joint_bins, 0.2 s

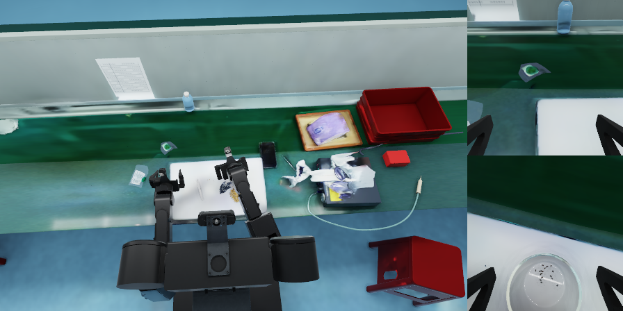R joints -14 -3 20 -93 0 -4 67, 476 -41 63, 62 19 -76, 30 -96 0, 99. L joints -4 -4 2 105 4 0 -32, 442 233 87, 93 1 -36, 2 -100 0, 99. Camera -90 -30 1234, 47 -3 -88, -5 -100 0

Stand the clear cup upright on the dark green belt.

127 134 137 133 122 119 122 242 128 128 128 128 128 128 128 253
